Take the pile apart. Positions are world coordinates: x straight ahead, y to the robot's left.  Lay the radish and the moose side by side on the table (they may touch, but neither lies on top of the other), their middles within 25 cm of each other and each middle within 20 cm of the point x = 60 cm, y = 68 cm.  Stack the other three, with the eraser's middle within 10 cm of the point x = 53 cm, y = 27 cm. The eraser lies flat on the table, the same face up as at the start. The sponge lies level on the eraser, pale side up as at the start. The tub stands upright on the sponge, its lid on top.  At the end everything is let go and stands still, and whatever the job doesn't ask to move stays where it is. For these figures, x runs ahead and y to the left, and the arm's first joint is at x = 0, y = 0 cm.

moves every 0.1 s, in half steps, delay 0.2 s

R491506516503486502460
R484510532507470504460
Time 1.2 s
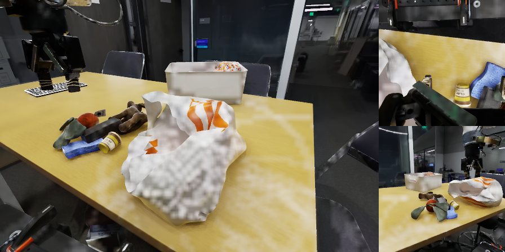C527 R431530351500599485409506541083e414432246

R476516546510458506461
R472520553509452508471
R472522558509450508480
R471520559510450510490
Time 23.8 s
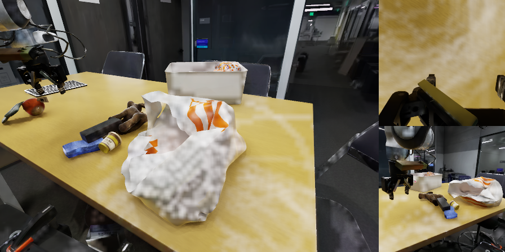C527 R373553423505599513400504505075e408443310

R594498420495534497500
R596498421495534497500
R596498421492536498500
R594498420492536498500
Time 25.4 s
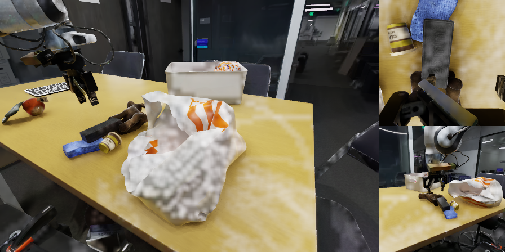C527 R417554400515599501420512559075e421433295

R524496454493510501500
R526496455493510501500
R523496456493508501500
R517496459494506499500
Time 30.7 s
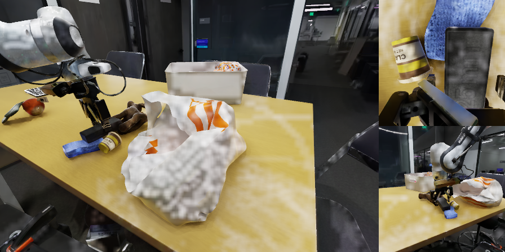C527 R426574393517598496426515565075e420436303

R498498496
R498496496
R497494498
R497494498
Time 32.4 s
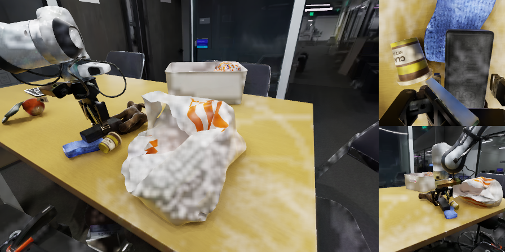C527 R426574392516599498425514564058e421436302

R500500500498500499460
R500500500500500500460
R502500501500500500460
hold
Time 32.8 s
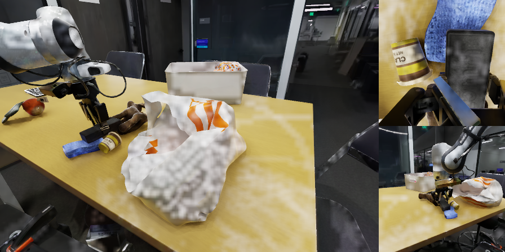C527 R426574392516599497425514564049e421436302

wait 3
R502480501
R502460501
R491428504501506503490
R481402510503510506490
R452418519504514509490
R429444524506516510490
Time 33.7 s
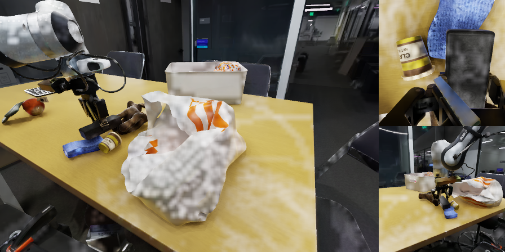C527 R426570392515599497425514565049e422435299

R415474528504518509490
R421522526502520508490
R433554524502522508490
R451574525501520507490
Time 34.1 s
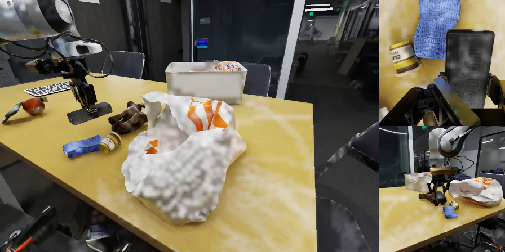C527 R417560395509600498428508569049e422433295

R471582527504518505490
R484576528505514503490
R491566525505512503490
R493550521503510502490
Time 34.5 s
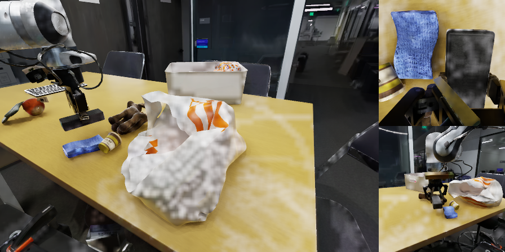C527 R410567396505600497433506574049e420435300

R496542519504508500490
R496534519504508500490
R496532519504506500490
R496526519504506500490
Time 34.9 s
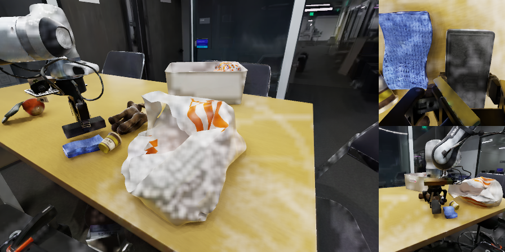C527 R409574396504600497435505576049e418437304

R497528517504506500490
R497530517504506500490
R497532517504504500490
R497528517504504500490
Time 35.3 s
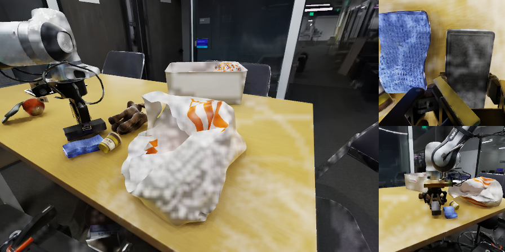C527 R409576396504600497436505576049e418438306

R497524517504504500490
R497518517504504500490
R497514517504504500490
R497512517
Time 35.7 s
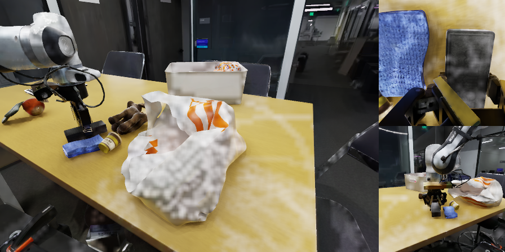C527 R409578396504600497436505577049e417439307

R496512516
R497512514
R497510510
R499506506
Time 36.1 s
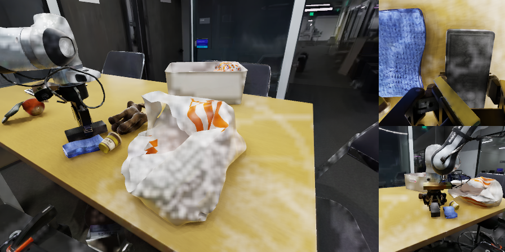C527 R409579397503600498436504577049e417439307

hold
hold
hold
hold
